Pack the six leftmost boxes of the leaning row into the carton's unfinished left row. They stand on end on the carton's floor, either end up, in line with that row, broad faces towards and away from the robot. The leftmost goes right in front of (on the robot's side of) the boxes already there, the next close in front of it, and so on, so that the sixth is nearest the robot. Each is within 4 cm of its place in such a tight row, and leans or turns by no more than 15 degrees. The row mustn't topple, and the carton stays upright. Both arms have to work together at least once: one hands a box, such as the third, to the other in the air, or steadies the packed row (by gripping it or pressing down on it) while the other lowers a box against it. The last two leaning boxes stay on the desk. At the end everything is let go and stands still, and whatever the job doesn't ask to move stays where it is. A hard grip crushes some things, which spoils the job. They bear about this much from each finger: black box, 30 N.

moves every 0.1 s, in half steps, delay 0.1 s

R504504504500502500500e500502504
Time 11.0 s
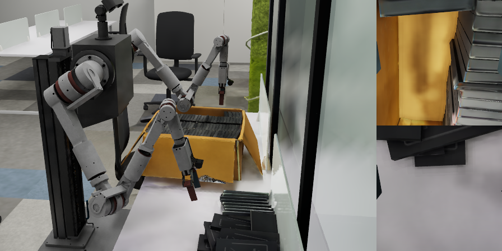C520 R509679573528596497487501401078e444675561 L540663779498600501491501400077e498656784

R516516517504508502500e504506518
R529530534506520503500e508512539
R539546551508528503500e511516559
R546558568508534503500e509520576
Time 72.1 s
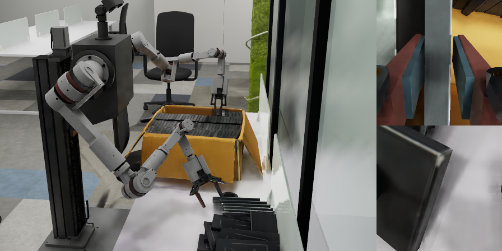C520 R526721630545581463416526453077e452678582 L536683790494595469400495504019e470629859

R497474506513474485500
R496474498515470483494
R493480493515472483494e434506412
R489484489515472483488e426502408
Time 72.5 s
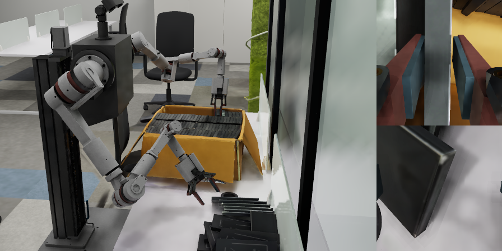C520 R525716632561577483431541440073e444679568 L536683790494595469400495504019e470629859

R487486487517472482490
R489486487515470483488
R489486485513472483491
R489486485513472483488
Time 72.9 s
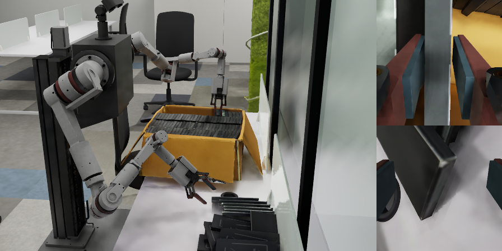C520 R523712632571570505450556434060e431676550 L536683790494595469400495504019e470629859

R489486487515470483491e423456406
R491486485515472485488e422452415
R488488483513474485491
R493494487507484491494
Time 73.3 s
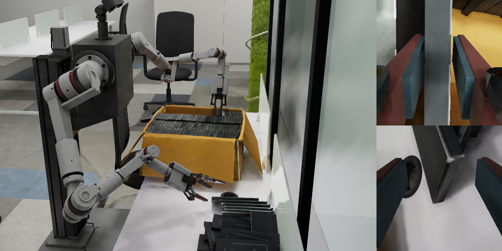C520 R521707631576556532477570433043e417667531 L536683790494595469400495504019e470629859

R497504488
hold
hold
hold
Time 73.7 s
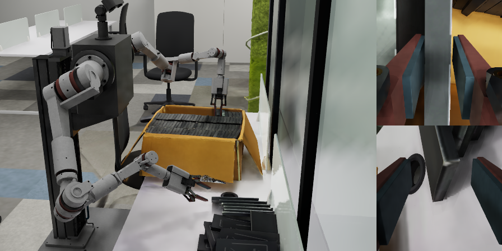C520 R520708629576556533478570432042e414662526 L536683790494595469400495504019e470629859

R508508501501490494494
R516516505503480488494
R514518495501486492500
R514514499500492496492e490502501
R519514508502492496494e495512510
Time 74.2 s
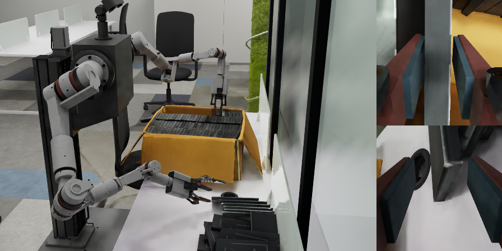C520 R523710631575551542490572432036e414660523 L536683790494595469400495504019e470629859

R521518510502494496495
R521518508502492496500
R519512508502494498500
R512506501500498498494e501506506
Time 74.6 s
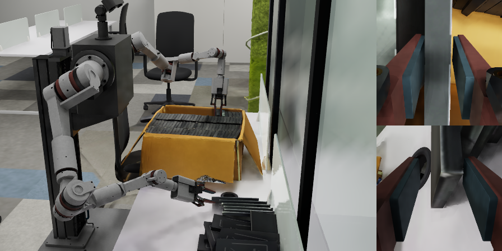C520 R527714633574548548496573432031e415661524 L536683790494595469400495504019e470629859

R504502500500500500494e493508507
R500502500500500502488
R500500500500500500488
R502498500500500498488
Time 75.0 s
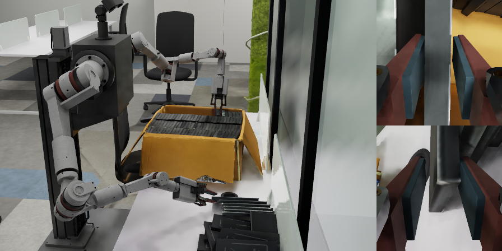C520 R527714633573548548496573432020e415661525 L536683790494595469400495504019e470629859

R498500500500500500491
R500500500500500500493
R500500500500500500494
R500500500500500500495
